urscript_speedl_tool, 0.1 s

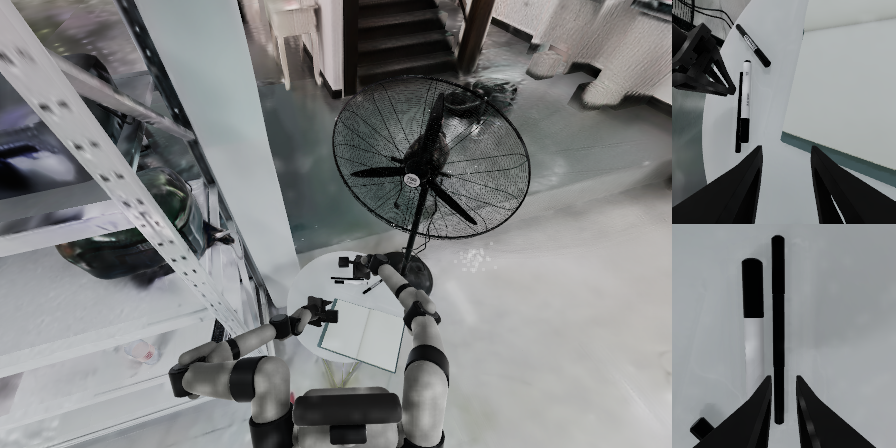R 48 1147 653, -35 93 7, 6 -5 100, 17. L -60 1083 479, 61 64 46, -4 61 -79, 35. Camera 1182, -2 77 64, 100 3 0

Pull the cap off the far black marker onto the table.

speedl(in_tool([0.003, -0.003, 0.023, 0.00, 0.00, 0.00]), a=5) # right
rq_move(204) # right
speedl(in_tool([0.000, 0.000, 0.000, 0.00, 0.00, 0.00]), a=5) # left
rq_move(154) # left
